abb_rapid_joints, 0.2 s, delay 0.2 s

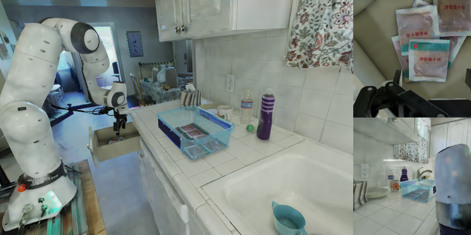R joints 18 29 26 -129 -4 156 86, 362 405 -71, -13 14 -98, 66 75 2, 88. Camera 156 -695 438, 47 79 -38, 84 -53 -7
MoveAbsJ [17.9,28.9,25.5,-128.8,-4.2,155.8,85.8], vmax, fine, tool0;
g_MoveTo 87.7;

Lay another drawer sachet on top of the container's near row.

MoveAbsJ [22.1,37.2,20.8,-124.5,-7.2,159.8,87.7], vmax, fine, tool0;
g_MoveTo 88.0;
